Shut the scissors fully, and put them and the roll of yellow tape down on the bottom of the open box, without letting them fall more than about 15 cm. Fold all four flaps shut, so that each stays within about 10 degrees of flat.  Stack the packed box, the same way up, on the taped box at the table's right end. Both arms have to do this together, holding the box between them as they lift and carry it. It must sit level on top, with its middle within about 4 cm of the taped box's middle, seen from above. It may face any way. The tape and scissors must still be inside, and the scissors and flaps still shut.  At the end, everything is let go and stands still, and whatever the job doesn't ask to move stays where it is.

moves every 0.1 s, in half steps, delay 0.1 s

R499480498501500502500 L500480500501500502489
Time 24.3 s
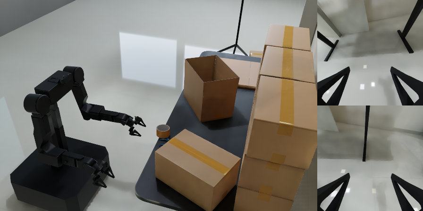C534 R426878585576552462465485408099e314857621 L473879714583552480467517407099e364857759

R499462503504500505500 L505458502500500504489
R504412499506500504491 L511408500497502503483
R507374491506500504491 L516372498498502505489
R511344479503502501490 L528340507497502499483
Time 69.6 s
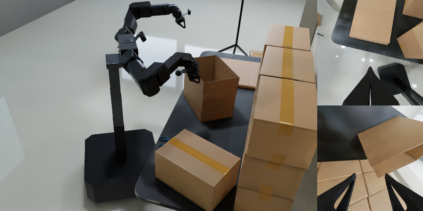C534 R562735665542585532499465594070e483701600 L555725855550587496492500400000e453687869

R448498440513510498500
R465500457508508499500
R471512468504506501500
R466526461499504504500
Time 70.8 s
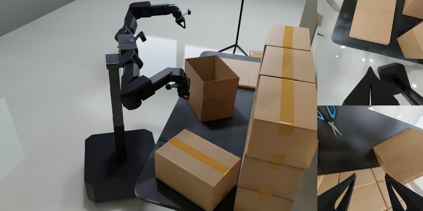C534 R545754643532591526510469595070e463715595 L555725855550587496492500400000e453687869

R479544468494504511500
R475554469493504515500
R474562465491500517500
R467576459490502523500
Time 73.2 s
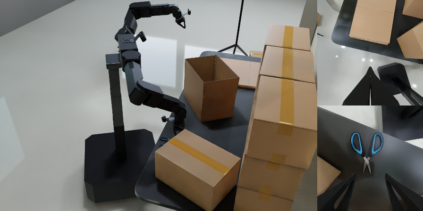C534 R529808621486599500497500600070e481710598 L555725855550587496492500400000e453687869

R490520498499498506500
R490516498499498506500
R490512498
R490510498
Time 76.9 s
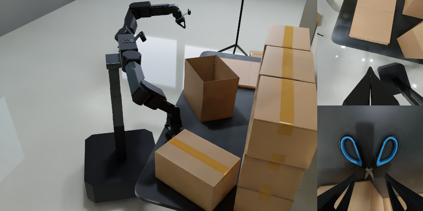C534 R531819606514597478585499552070e485711599 L555725855550587496492500400000e453687869

R501514492
R501514492
R501514494
R501510494e502510500
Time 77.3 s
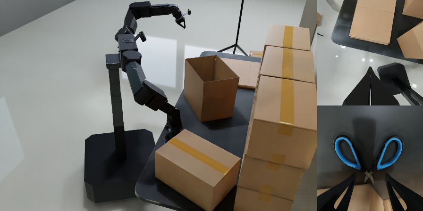C534 R531822606514597478585499552070e488712599 L555725855550587496492500400000e453687869

R501504494e496510497
R507498493
R509496494
R508494491
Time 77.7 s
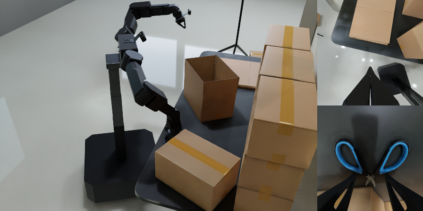C534 R530824606513597478585501552070e488713599 L555725855550587496492500400000e454687869

R504496491
R504496491
R502496490
R502496490
R501496492
R503498492
R503498492
R501500492
R501500492498502500460
R501500492498502500460
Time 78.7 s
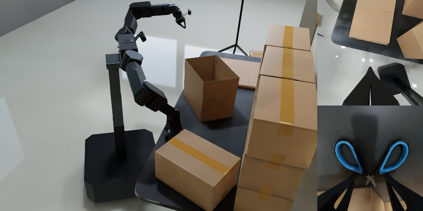C534 R530824605513597478585500552056e488713599 L555725854550587496492500400000e454687869

R499500496500502500460
R499500504500500500465
R497500504500500500480
R499500506502500500486
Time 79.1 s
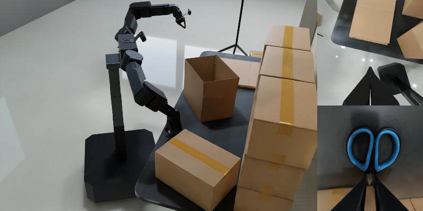C534 R530824604513596477586500551015e488713599 L555725854550587496492500400000e454687869

R499500504502500500486
R499500504500500500486
hold
hold
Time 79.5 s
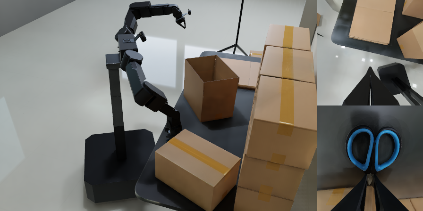C534 R530824604513596477586500551015e488713599 L555725854550587496492500400000e454687869

hold
hold
hold
hold
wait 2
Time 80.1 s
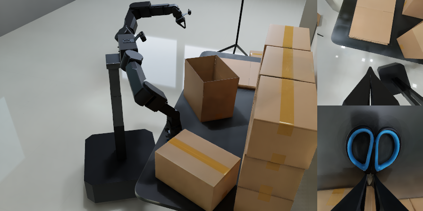C534 R530824604513596477586500551015e487713599 L555725854550587496492500400000e454687869

hold
R497486504
R495472507
R499442516
R505416517503502494490
R521398528508504487490
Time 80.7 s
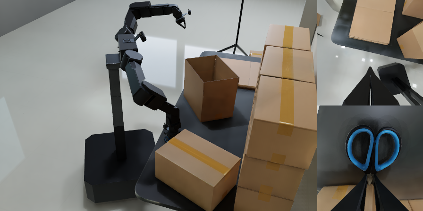C534 R527816608510597477585504552015e483711598 L555725854550587496492500400000e454687869

R531396542513502484490
R542390552518502479490
R544386550520502477490
R545382547521500475490
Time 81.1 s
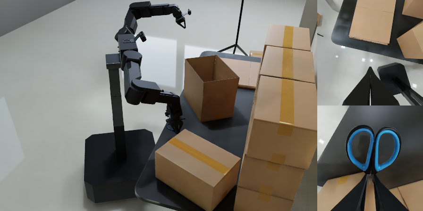C534 R532800616516598486586494551015e473708596 L555725854550587496492500400000e454687869

R543382546521502473490
R540384548524500470490
R541384544524500470490
R537382543526500470490e460494499
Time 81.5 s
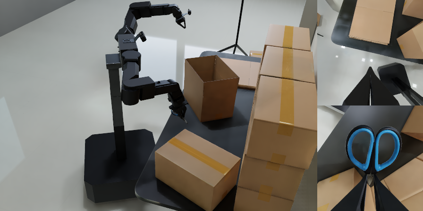C534 R539779628530595502583473549015e465708595 L555725854550587496492500400000e454687869

R541382542524498468490e467494500
R528392537523496474490
R528392537523494474490
R538378539524494470490
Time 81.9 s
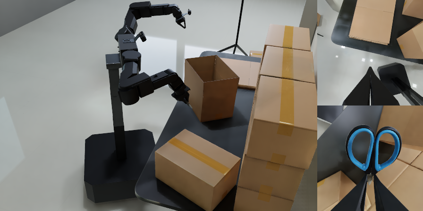C534 R545758639544587521575451545015e461708595 L555725854550587496492500400000e454687869

R539378542524494470490
R542388548523490474490
R547394555521488475490
R546426559517488483490
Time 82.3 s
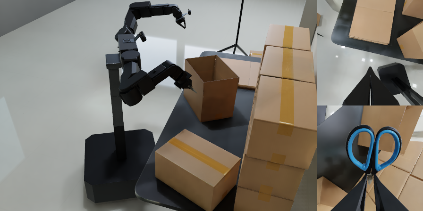C534 R552736651555573541561431540015e464709595 L555725854550587496492500400000e454687869

R545452557512488490490
R540468558509488495490
R529474534505494495490
R527480533505496497490
